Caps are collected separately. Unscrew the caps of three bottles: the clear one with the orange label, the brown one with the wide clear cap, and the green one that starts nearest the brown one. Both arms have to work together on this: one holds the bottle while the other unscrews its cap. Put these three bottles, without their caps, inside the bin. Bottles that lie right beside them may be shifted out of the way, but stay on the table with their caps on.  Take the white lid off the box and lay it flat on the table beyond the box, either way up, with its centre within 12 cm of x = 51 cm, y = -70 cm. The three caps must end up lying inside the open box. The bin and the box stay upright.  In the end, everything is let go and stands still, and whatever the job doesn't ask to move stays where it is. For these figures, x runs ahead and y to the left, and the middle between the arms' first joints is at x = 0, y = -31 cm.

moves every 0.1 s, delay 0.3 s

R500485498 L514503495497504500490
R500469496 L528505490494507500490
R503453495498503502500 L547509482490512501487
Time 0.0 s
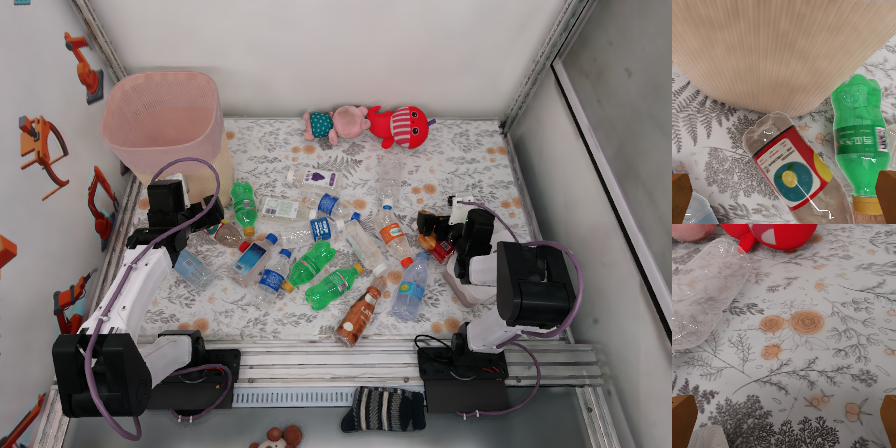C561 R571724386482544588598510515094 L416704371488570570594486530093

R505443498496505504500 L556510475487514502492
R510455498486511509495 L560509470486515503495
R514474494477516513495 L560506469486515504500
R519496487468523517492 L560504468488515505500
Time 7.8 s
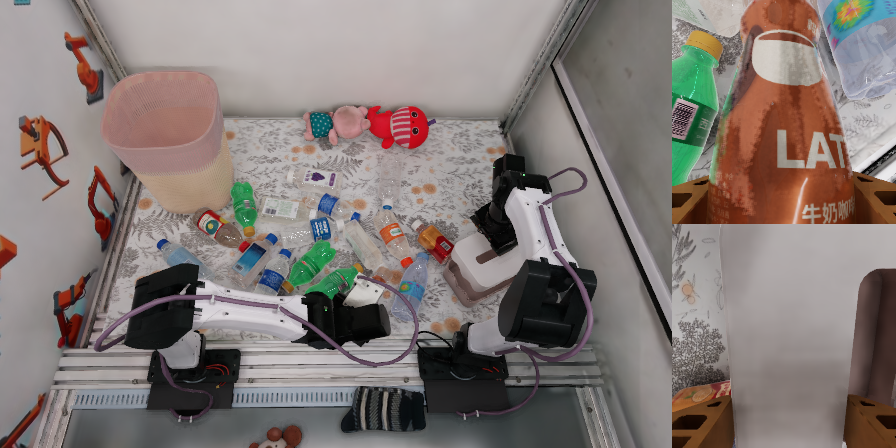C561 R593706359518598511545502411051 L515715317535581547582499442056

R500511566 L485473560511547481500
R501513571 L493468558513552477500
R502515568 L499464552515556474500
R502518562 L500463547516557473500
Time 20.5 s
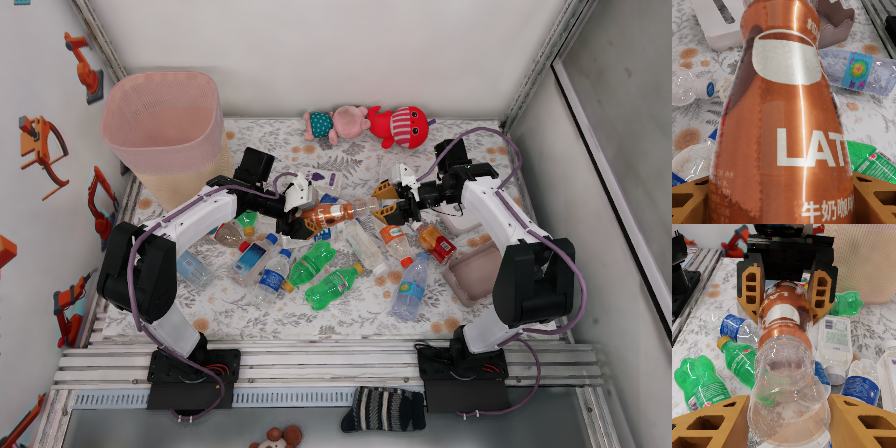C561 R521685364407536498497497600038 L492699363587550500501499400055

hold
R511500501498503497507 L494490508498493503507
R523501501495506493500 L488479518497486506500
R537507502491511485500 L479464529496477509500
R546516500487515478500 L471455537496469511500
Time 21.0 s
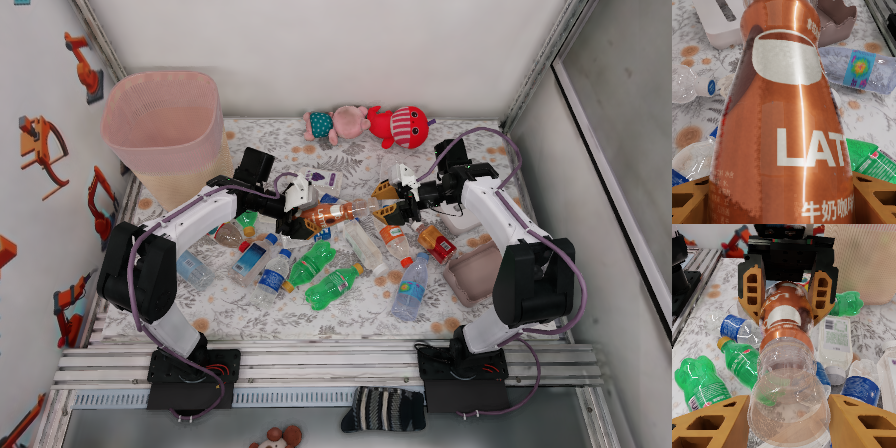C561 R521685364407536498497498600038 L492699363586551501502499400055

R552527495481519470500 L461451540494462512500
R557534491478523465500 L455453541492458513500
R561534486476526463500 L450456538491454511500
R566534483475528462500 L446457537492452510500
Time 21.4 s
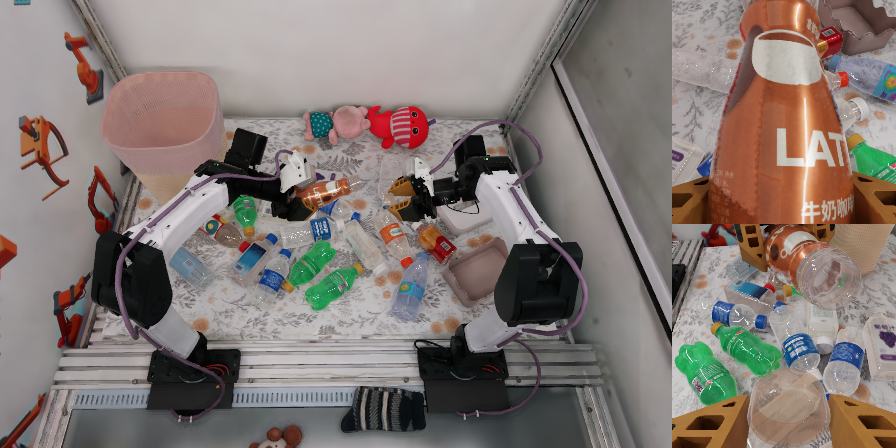C561 R534686367413548507512507599038 L486684374579558522527500404055

R571534479475531462500 L442460533493452507500
R574535476475532461500 L439458532496452505500
R576535469476533461500 L436460533498454503500
R577536463475533461500 L435464533499456501500
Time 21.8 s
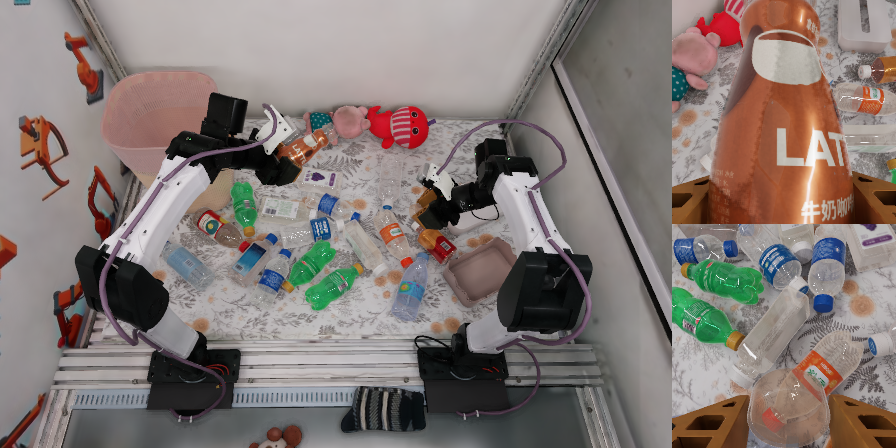C561 R551694365436575513541519589038 L473666385558564550565500424055

R575541459476533463500 L432472535500459500500
R572543458477531464500 L430479536499462499500
R559548463481525469500 L427487535499464498500
R549550471486520473500 L425490534499467497500
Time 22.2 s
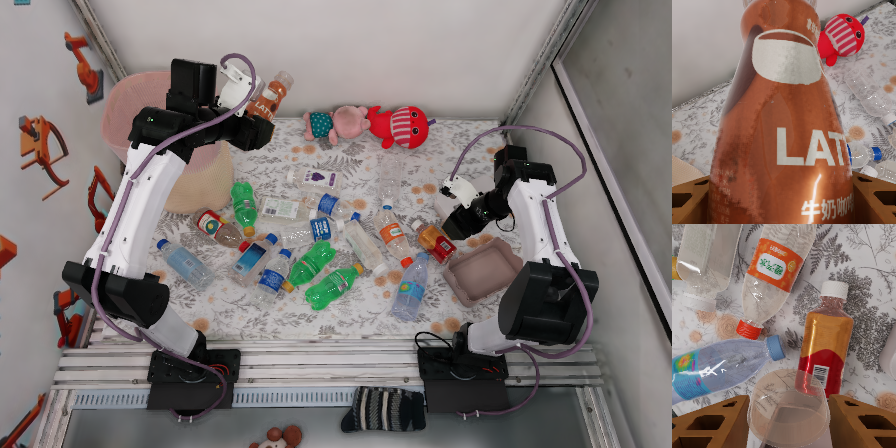C561 R572702358468594512572516568038 L455646393534560572590502457055

R535553483492513480500 L424503531498468497500
R526555493497508485500 L423511531496468497500
R520551500500505488500 L428529529492468499500
R516548503501503490500 L431540528490467500500
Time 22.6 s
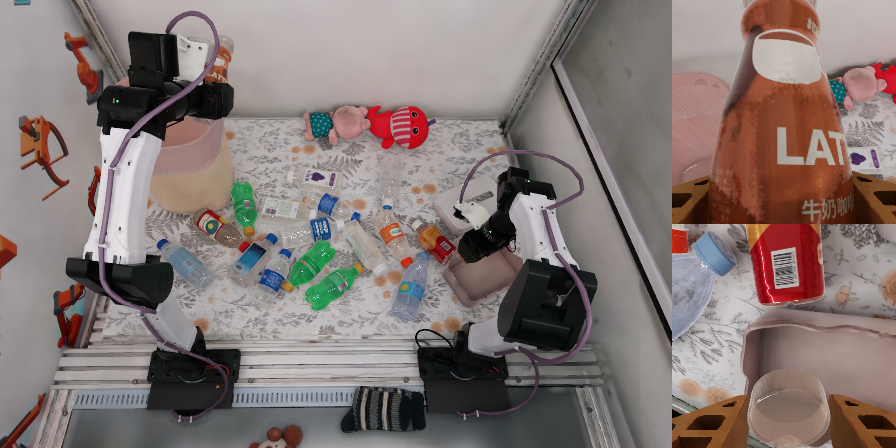C561 R584717347489599498587510549038 L432638402510558581599498489055

R514538504501502491500 L440557525485467501500
R513530503501502492500 L446566523483467502500
R512520502500501493500 L457574520481470503500
R511515499499501493500 L465581515479473503500
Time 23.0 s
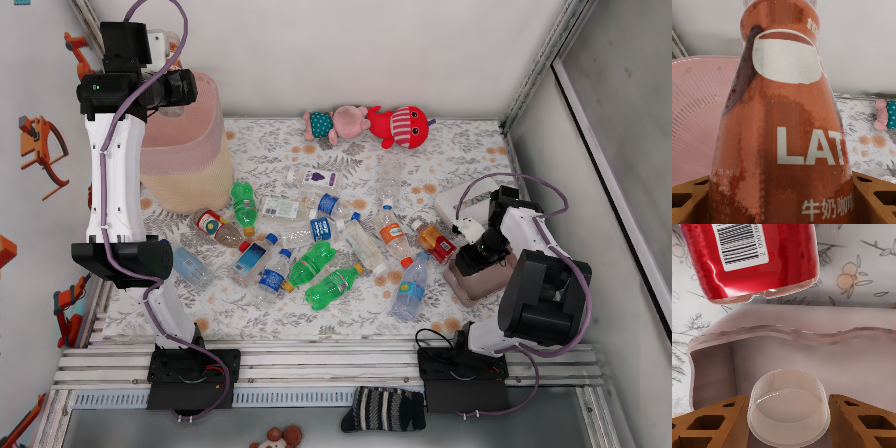C561 R585730347493600499588507547038 L412647409487565575598497520055

R510512496498501494500 L472584508477479503500
R509511493497501494500 L477586504475484503500
R509511491496501494500 L482588498473492502500
R508511490496501494500 L485591493471497500500
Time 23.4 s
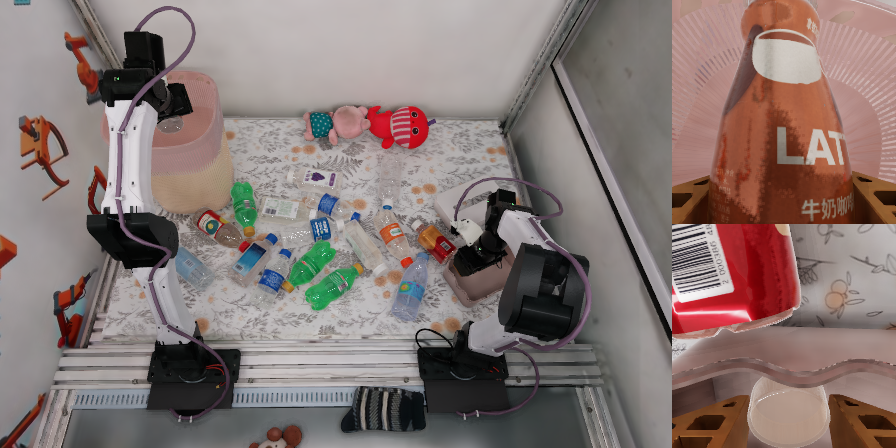C561 R586732349494600502588505547038 L404666413473577557591502541055

R507509492496501495500 L488590488472504496500
R506505496498501496500 L492591484472509492500
R504502499 L496586483475514487500
R502501499 L500578486480517483500
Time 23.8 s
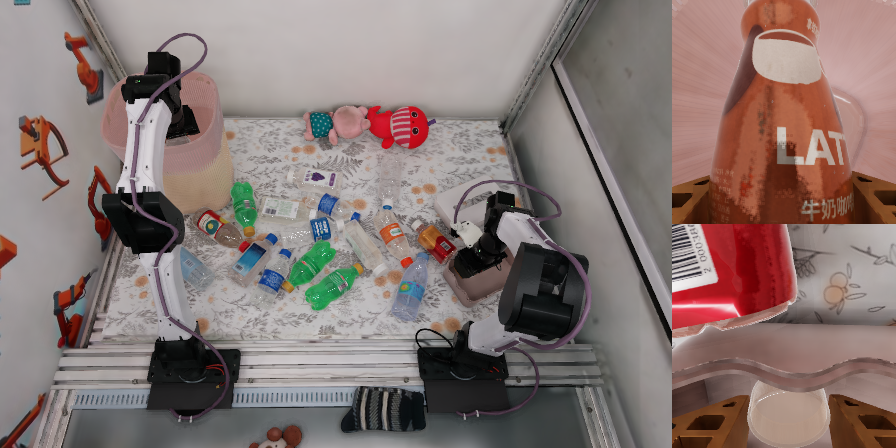C561 R587734348497600500589503546038 L400691413470590533588512545055

L503564488485517482500
L505552493490516483500
L506538498494512488500
L506531500496509492500
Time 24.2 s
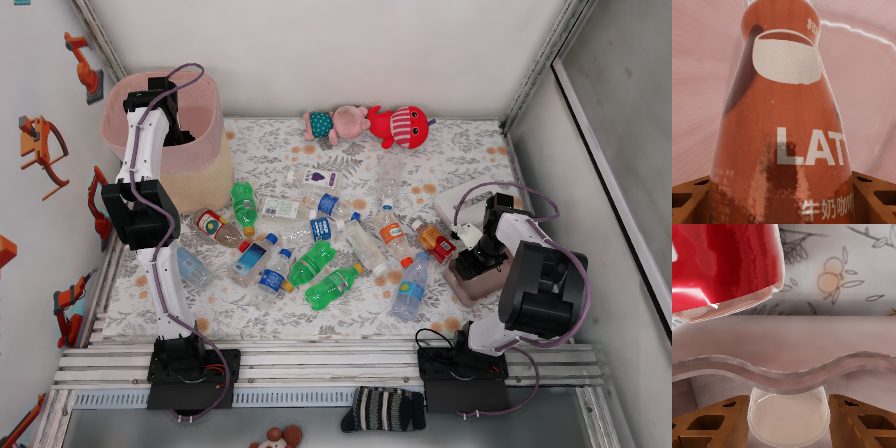C561 R589735347500600499589501546038 L398710407486598516594508534055

L505527500496506495500
L503526499495505497500
R499499500500500501514 L502525499495504498521
R499499500500500501511 L501525499495503498521
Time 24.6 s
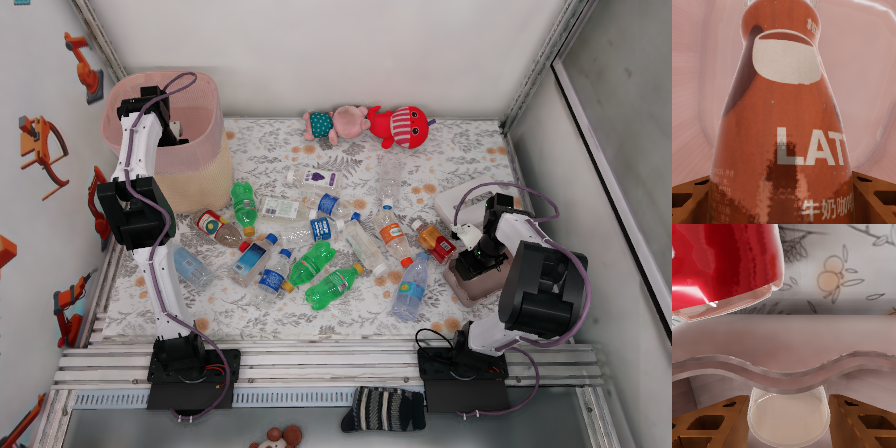C561 R589735347500600499589501546038 L398713407495599516596500527055

R499499500500500500506 L500522498496502498513
L500515498497501499500
L499506499
hold
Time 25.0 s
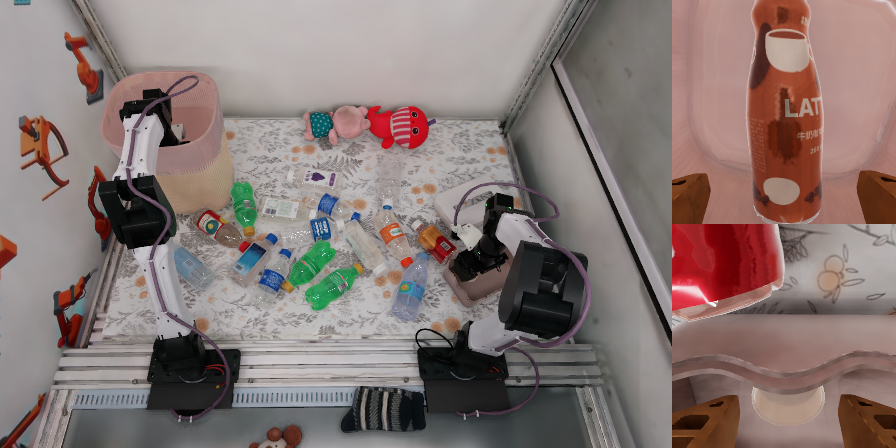C561 R589735347500600499589501546049 L399717407497599514597499525075

hold
hold
hold
hold
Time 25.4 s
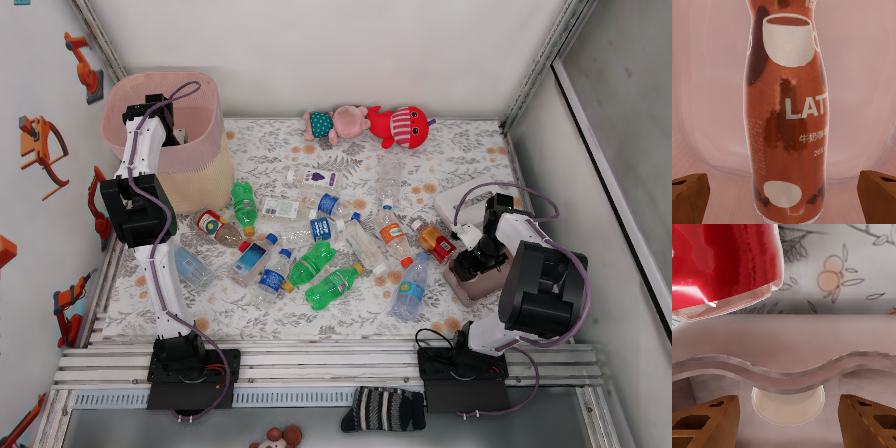C561 R589735347500600499589501546049 L399720407498599512597499524075

R500487500 L500486508504500503500
R499474500 L500473516508500505500
R499455501 L500453526515500508500
R500440504502500500500 L500439531519499510500
R495437505502506504500 L502428528522498511500
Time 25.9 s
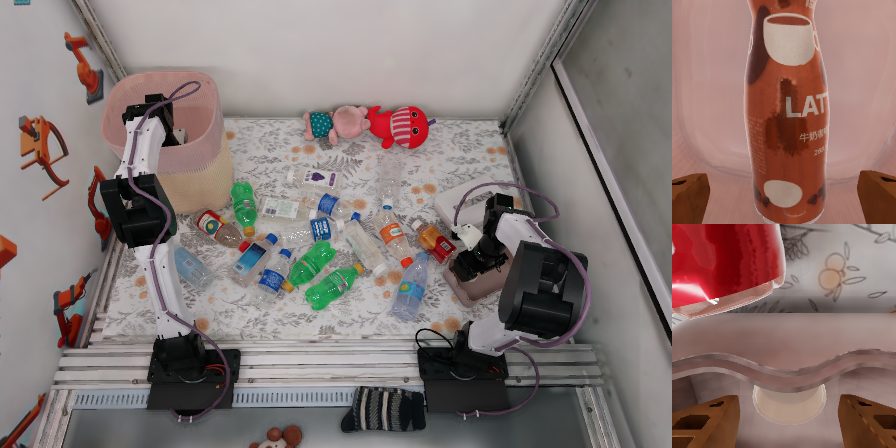C561 R588734347499600498589501545049 L399719408498599513597499524075

R490442502500512507500 L505418525524498511500
R480454505500523515500 L506411516525496508500
R471461510501532521500 L506398510528495507500
R464469517501542528500 L508390497530494505500
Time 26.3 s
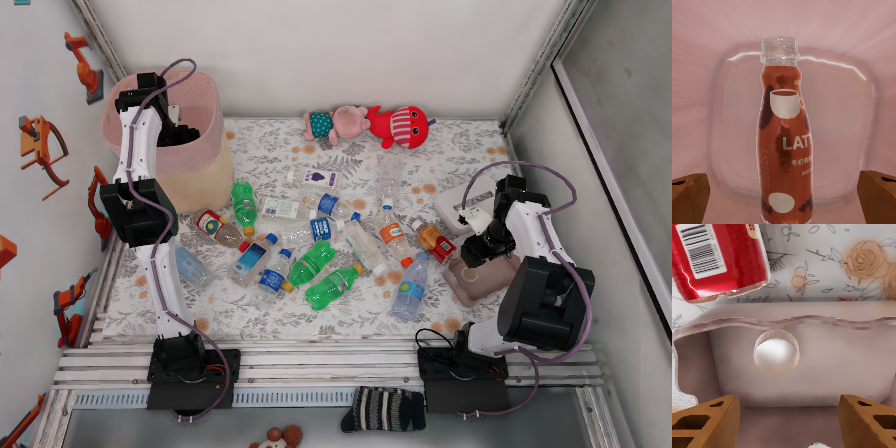C561 R589716351500600503591499542049 L399703418491594532597501523075

R460473523501548533500 L512385487531495503500
R457476528498551537504 L520389477529496502500
R457476531496551540500 L525399472527497501500
R458474534493550542500 L535419465521500503500
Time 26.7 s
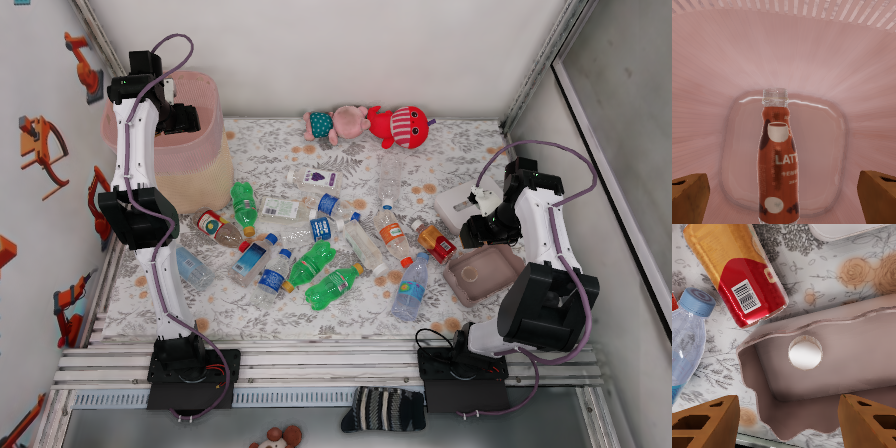C561 R582706355483598510598516509049 L401681419487585551597500524075

R459471536491549544500 L541433460517503505500
R461469537488547546500 L548447456513508508500
R463467538486544547500 L551454453512511511500
R466465536483540548505 L552468451509514514500
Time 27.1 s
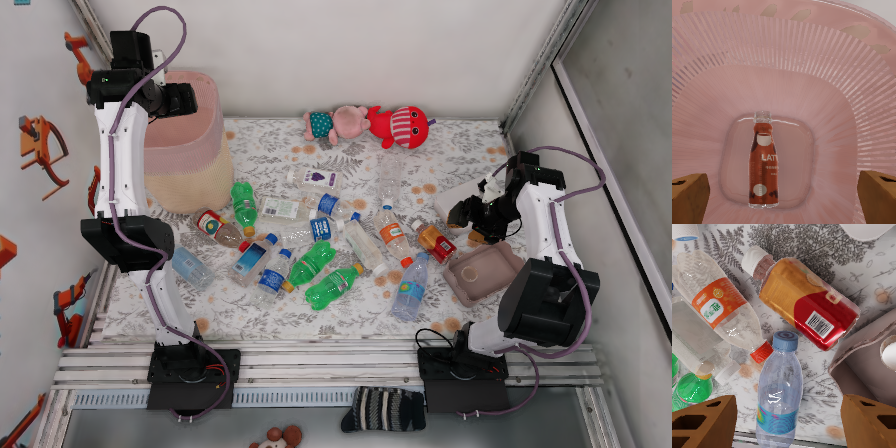C561 R571701361457589517579546460052 L411658409488575566598497520075

R468464535480537549505 L552479451508517516500
R471465530477532550505 L549493453505519515500
R473466527475528550500 L547503455504519513500
R477471521476521546500 L544512459502518510500
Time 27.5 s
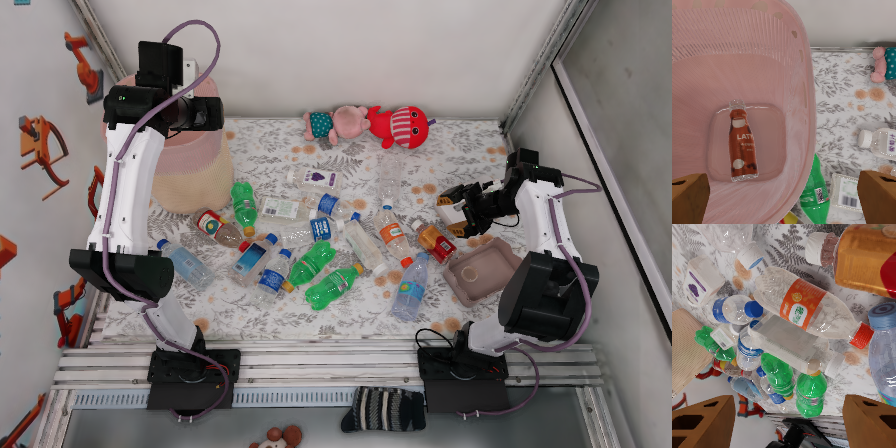C561 R562696367436573524538558427055 L429653396494573568600504505075

R481475516477516542500 L544518461502517507500
R487481512485509530500 L542523463501516504500
R491486509492504520500 L541526464501515502500
R495490507498501512500 L541527465502514499500
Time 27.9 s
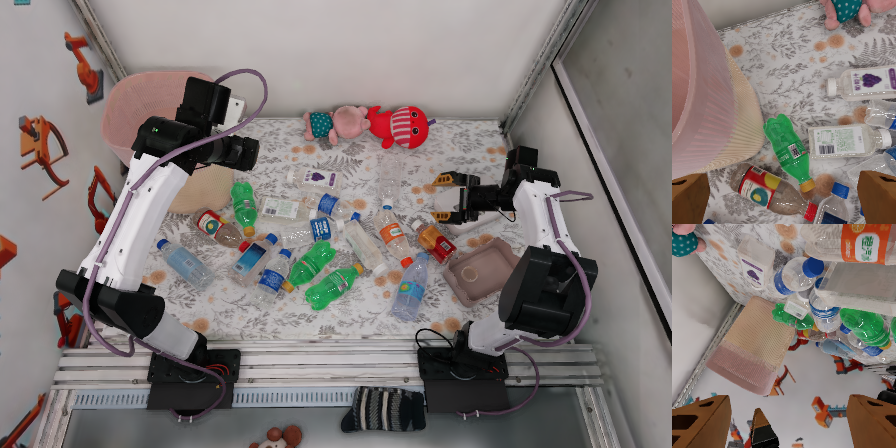C561 R555688373419550531492543410058 L448661381502577564597515479075

R496493505500500508500 L542528466502514497500
R496496504501499506500 L543529466503513495500
R497496503502498506500 L545529467503513493500
R497497502502498505500 L547530466502512491500
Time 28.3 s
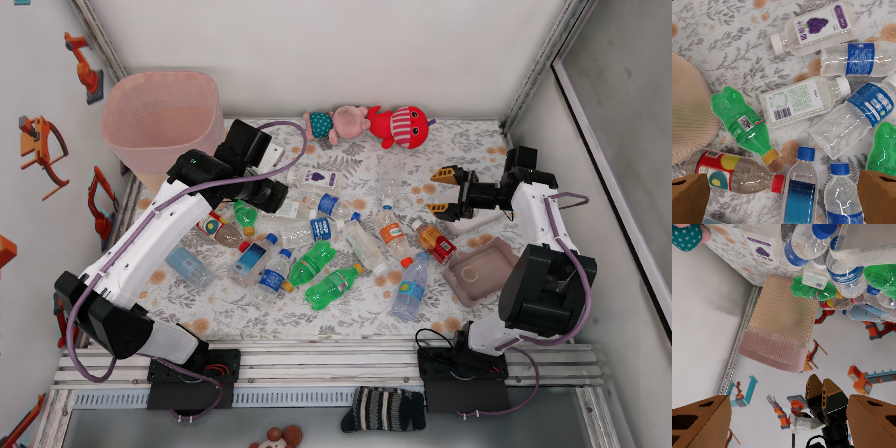C561 R553685374414540533479530407058 L462678367509584554589517458075

R498499502501499503500 L548530466502512489500
R499499501 L548530465502512486500
R499499500 L549530463502512485500
L548527464502511483500
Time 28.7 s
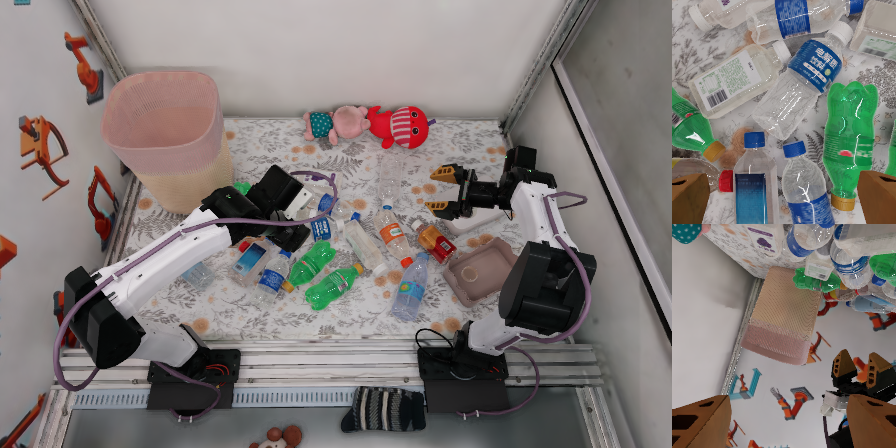C561 R552685375412536532478529407058 L475695354516587546579516441075

L550523465502511482500
L545518471502509483500
L542514475502507483500
L531505487502503486500
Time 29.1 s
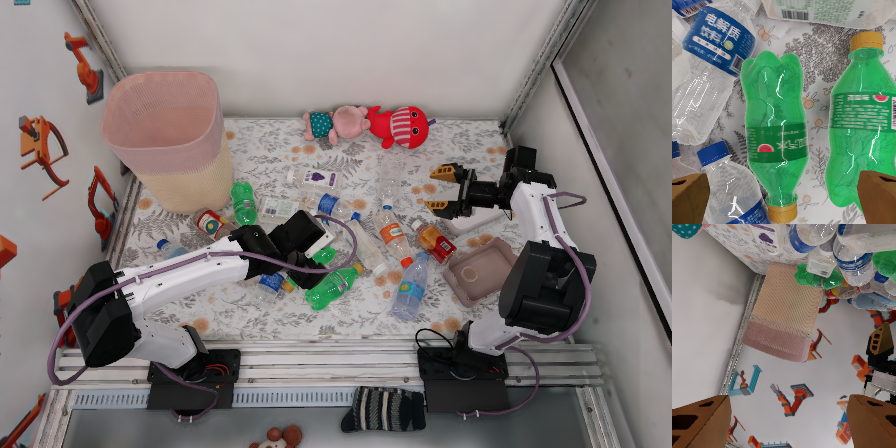C561 R552684376412535532478530407058 L486711340527588538569510429075

L521497495502501489500
L515490501502499491500
L511490501502498492500
L509491500501498494500
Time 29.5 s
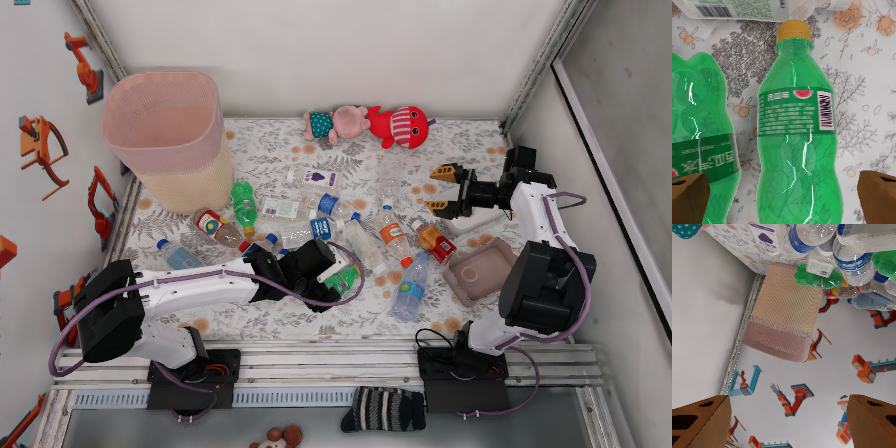C561 R552684376412535532478530407058 L495719332538586535563504422075

L507492499501498494500
L506493499501499495500
L504494499501500497500
L501495500
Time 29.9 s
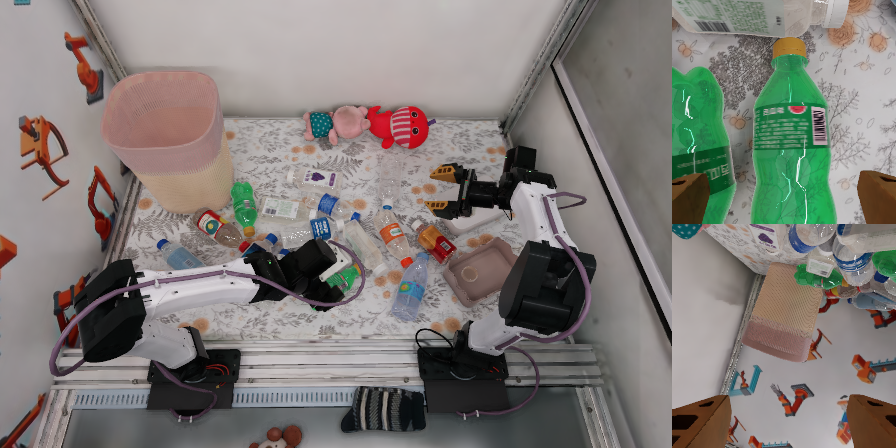C561 R552684376412535532478530407058 L497718333541584536564502423075

L500495499
L500496499
L500497500
hold
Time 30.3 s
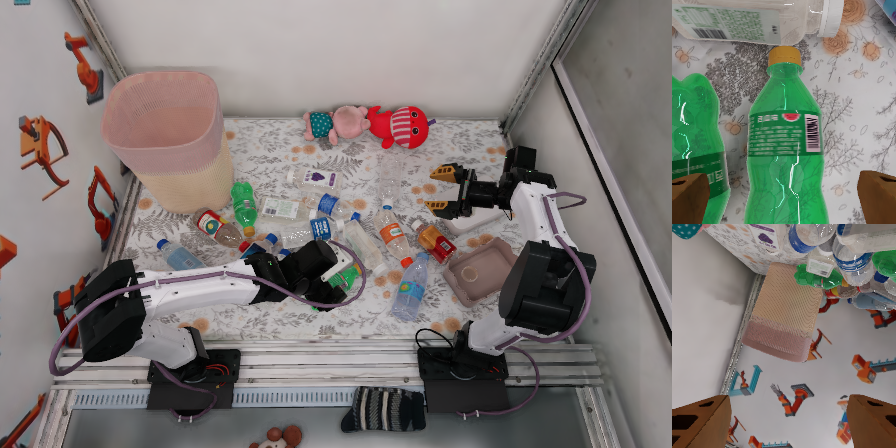C561 R552684376412535532478530407058 L498718333542583536564501423075

hold
hold
L498508497
L497516494
